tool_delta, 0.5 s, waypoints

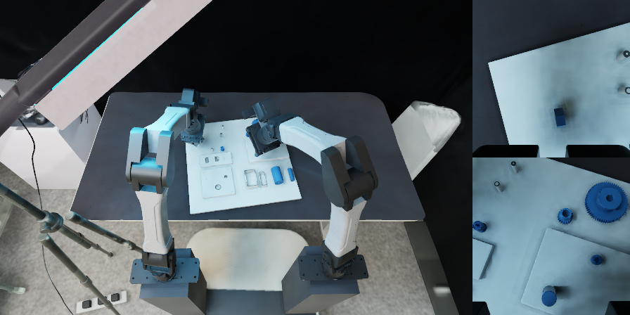R 90 841 576, -23 87 44, 89 0 46, 33. L -151 872 631, 6 91 42, 99 0 -13, 0. Camera 917, 0 84 55, 100 0 0

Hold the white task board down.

R505499527500501500501 L493502518500501500500
